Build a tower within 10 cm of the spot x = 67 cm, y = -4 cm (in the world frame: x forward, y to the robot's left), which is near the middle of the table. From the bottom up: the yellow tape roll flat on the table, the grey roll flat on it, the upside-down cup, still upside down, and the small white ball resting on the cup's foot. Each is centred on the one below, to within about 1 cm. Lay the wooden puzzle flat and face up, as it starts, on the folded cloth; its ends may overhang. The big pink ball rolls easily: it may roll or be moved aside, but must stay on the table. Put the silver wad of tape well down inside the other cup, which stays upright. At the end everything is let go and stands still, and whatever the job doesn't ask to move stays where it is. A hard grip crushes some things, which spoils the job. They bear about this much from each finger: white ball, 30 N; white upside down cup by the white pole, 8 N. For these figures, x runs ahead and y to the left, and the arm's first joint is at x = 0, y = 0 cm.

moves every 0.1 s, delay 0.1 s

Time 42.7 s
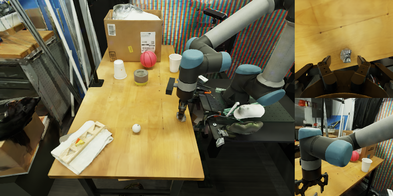C542 R541646382500600500527500596068

hold
hold
R501501502500500499488
R503503503500500499488
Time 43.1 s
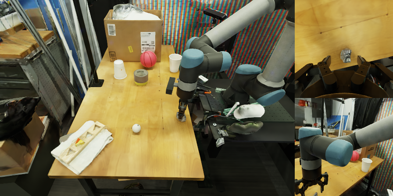C542 R541646382500600500527500596068

R504506504500500499488
R505509505
R505511504499499500494
R504513503
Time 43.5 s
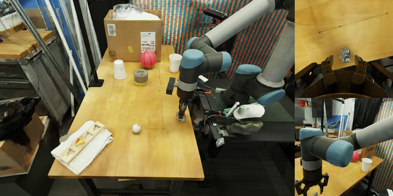C542 R542647383500600500527500596056

R503513502
R502513501
R501511501
R501509501
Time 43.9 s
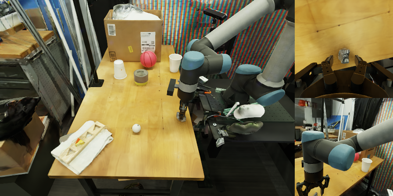C542 R542649383499600500527501596056

R501507501
R501505501
R501504500
R500504500
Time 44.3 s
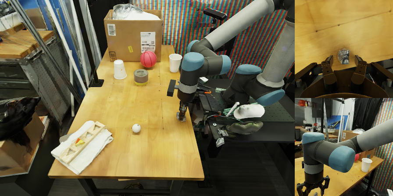C542 R542650383499600500526501596056

R500503500
hold
hold
hold
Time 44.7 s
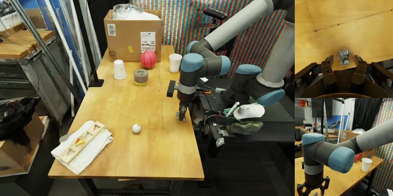C542 R542651383500600499526501596056

hold
R500499500501500500460
R500499500501500500460
R500499500501500500460
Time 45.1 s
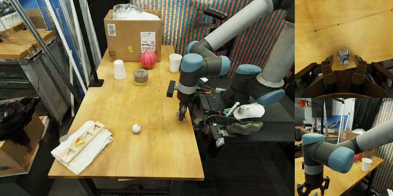C542 R543651383500600500527500596056

hold
R500499500500500500460
R500499499500500500466
R500499499500500500480
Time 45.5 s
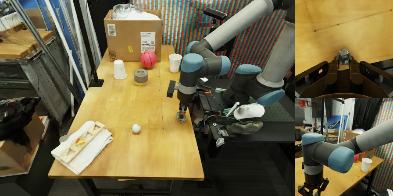C542 R542651383500600500527500596020

R500500500500500500481
R501500500500500499481
hold
R501494503
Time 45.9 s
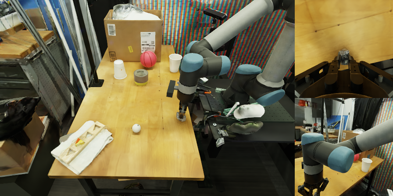C542 R542651383500600500527500596018

R501489506
R502478524
R502468540
R503461563
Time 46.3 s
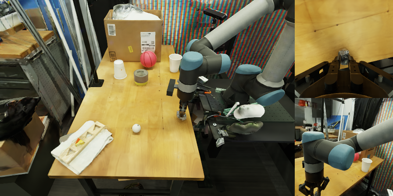C542 R543648386501600501526499596018

R504458581
R506459595
R507462603
R508464607
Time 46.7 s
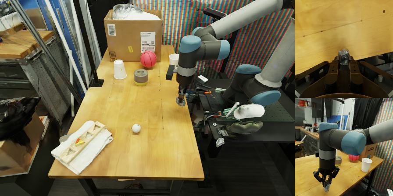C542 R543637406501600500526499596018

R509466609
R509468610
R509468611
R509469611
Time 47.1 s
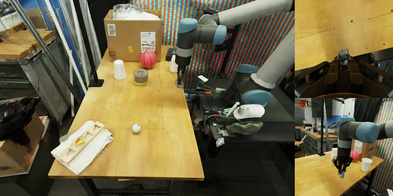C542 R545630432501600500526500596018

R509468611
R508468612
R508468612
R508471613
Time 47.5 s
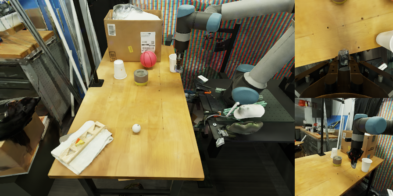C542 R546622459501600500526500596018

R508474613
R508485606
R507495599
R506506575
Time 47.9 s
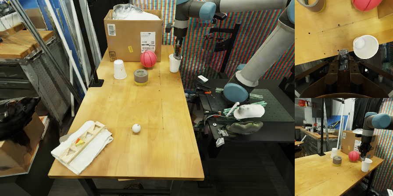C542 R548617485501600500526500596017

R505514553
R503514533
R502510518
R501507510
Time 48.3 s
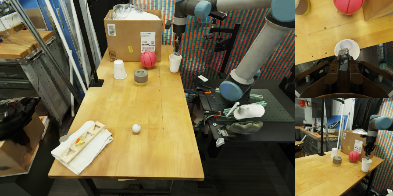C542 R549619497501600500526500596017

R501504505
R501503503
R501502501
R501502501
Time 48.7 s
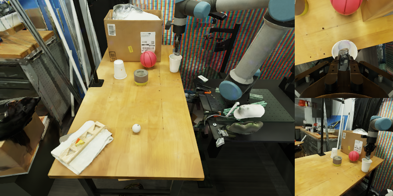C542 R549620498501600500526500596017

hold
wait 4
R499505500
R499510501
R498524501
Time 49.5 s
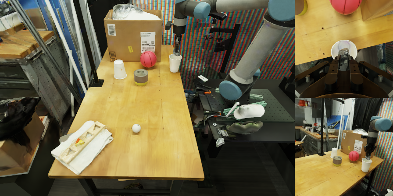C542 R549621499501600500527500596017

R498537501
R498542501
R499543500
R499536500
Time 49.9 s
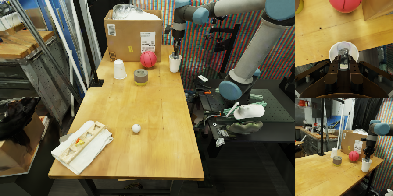C542 R549630499501600500527500596017

R500530500
R500520500
R500512499
R500507499
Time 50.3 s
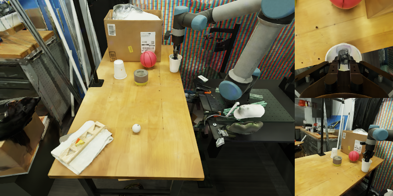C542 R549636499501600500527500596017

R500503500
hold
hold
hold
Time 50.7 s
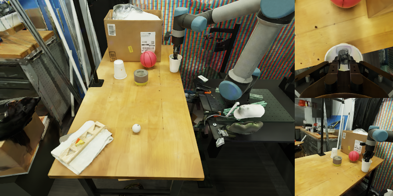C542 R549637499501600500527500596017

hold
R500500500500500500514
R500500500500500500507
R500500500500500500507
R500499500500500500507
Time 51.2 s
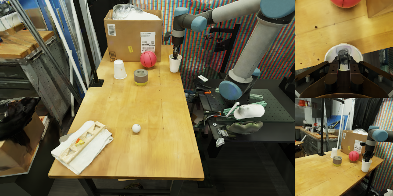C542 R549637499501600500527500596017

R500499500500500500507
hold
hold
hold
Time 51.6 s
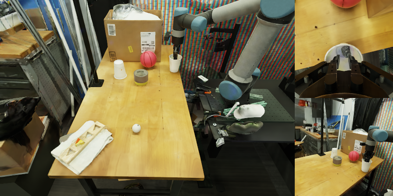C542 R549637499501600500527500596024

hold
R499493500500500500492
R499486500500500500492
R493466499500500500492
R487448498
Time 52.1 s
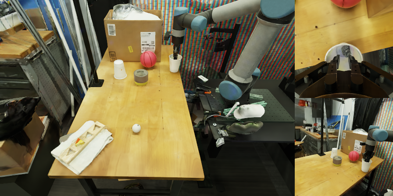C542 R549635499501600500527500596020

R466438493
R448432490
R427443485
R411455481500499501500
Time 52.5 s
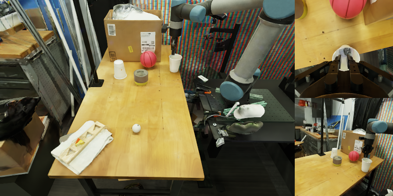C542 R540621498501600500527500596016

R399473479
R392487477500498501500
R388499476
R387506476
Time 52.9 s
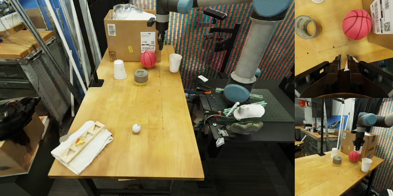C542 R516614493500600500526500597016

R386511475500498500500
R386514475
R386517475500497500500
R387519475
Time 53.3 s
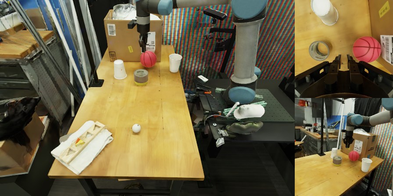C542 R489616488500600500524500597016

R394522477
R402525478
R424525482
R444525486
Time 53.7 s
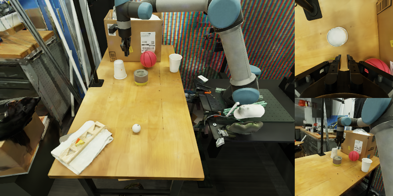C542 R464621484500600500523500597016

R465519490
R480513493
R489508496
R495505497
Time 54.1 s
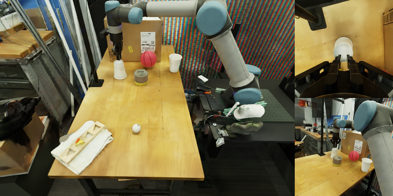C542 R456625482500600500523500597016

R497503498
hold
hold
R501499500
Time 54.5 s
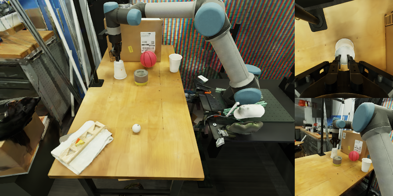C542 R455626481500600500523500597016

R502498501
R502498501
R502498501
R502498501
R501498501
R501498501
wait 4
R499500500500500500540
R499500500500500500540
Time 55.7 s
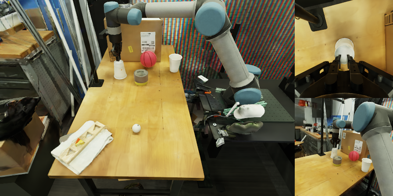C542 R455626481500600500523500597016

R499500500500500500540
R499500500500500500540
R500500500500500500540
R500500500500500500540
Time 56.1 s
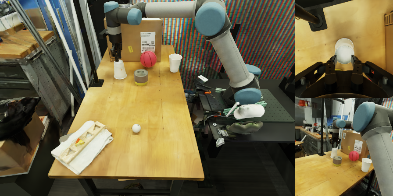C542 R455626481500600500523500597045

R500500500500500500526
R500500500500500500522
R500503500500500500519
R500507501500500500508
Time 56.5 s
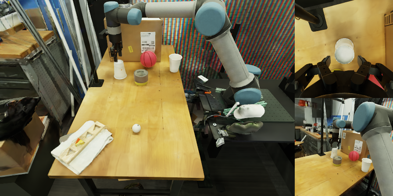C542 R455626481500600500523500597078

R499510501
R499514501
R500516502
R500519502
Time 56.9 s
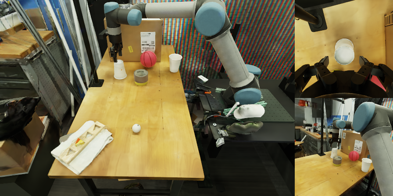C542 R455627481500600500523500597078

R500520502
R500520501
R500520501
R501519501
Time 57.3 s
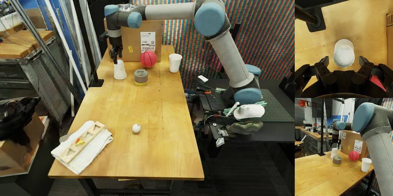C542 R454631482499600500523500597078

R501516501
R501512501
R501509500
R501507500
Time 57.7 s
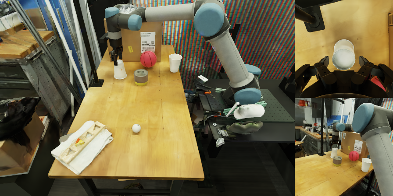C542 R454633482499600500523500597078

R501507500
R501506500
R501506500
R501504500
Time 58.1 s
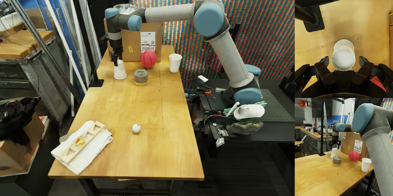C542 R455634482500600500523500597078

R500502500
hold
hold
hold
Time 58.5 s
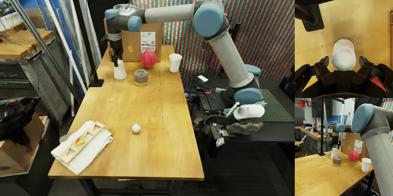C542 R455635482500600500523500597078

hold
hold
R500499500500499500488
R500501500500499500488
R500502500500499500488
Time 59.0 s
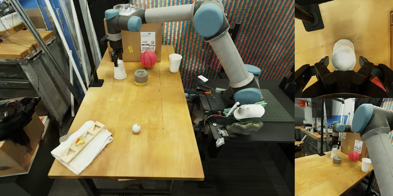C542 R455635482500600500522500597078

R500503500
R500504500500500500494
R500505500
R500505500
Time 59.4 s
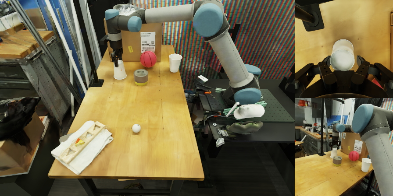C542 R455635482500600500522500598066

R500505500
R500506500
R501506500
R501506500
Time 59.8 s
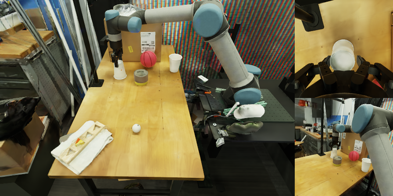C542 R454636482500600500522500598066

R501505500
R501505500
R500504500
R500504500
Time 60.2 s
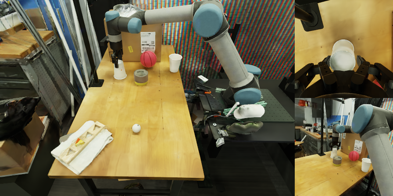C542 R455637482500600500522500598066

R500504500
R501505500
R501505500
R501505500
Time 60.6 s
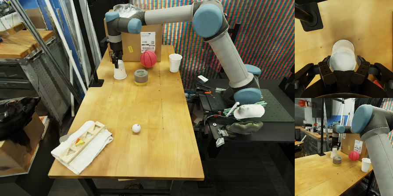C542 R454638482500600500522500598066

R500500500
hold
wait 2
R500493500
R501487500
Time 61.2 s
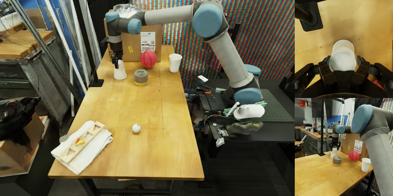C542 R455638482500600500522500598066

R503468499
R505452497
R514435493
R523424488
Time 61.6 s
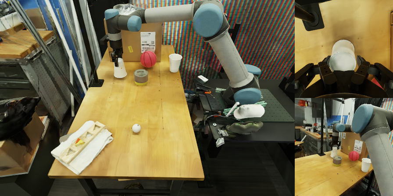C542 R455631482501600499522500598066

R537429480
R549438473
R565457465
R578474458
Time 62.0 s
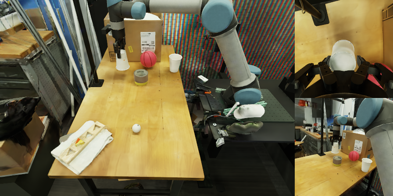C542 R464616477501600500522500597066

R580490457
R579500457
R562507466
R547511474
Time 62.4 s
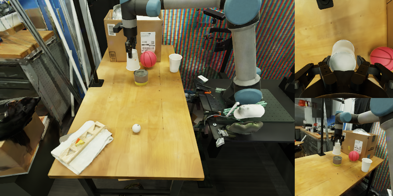C542 R483614468501600500522500597066

R529509483
R517506490
R509502494
R505499496
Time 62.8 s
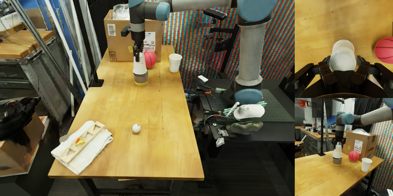C542 R490617464501600500522500597066

R502498497
R501497497
R501497498
R501498498
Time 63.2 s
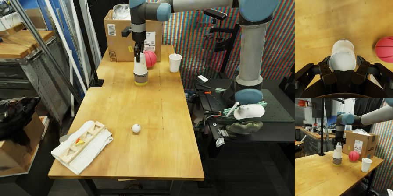C542 R490617464501600500522500598066

hold
hold
hold
hold
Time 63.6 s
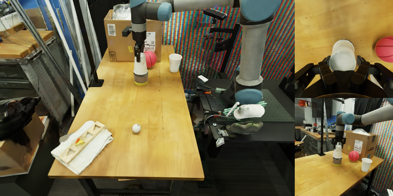C542 R490616463500600500522500598066

hold
R499501501
R499502502
R499503502
R500504503
R500504503
R500505503
R500505503
R500506503
R500506502
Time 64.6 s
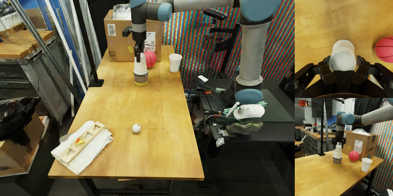C542 R490617463500600500522500598066

R500507502
R500507502
R500507502
R500507502
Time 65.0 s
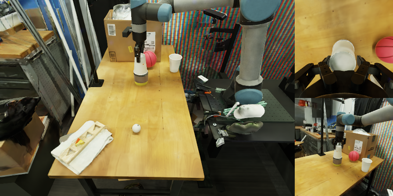C542 R490617463500600500522500598066

R500507502
R500508502
R500508502
R500508502
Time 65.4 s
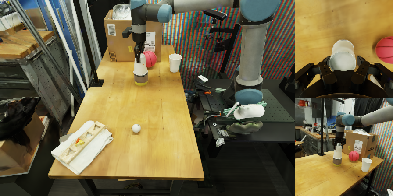C542 R490618464500600500522500598066

R500508502
R500507502
R500507501
R500507501
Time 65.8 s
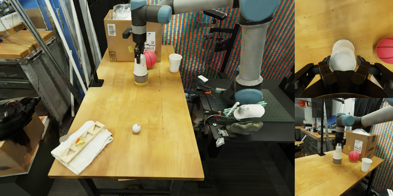C542 R490619464500600500522500598066

R500508501
R500508501
R500508502
R500500500
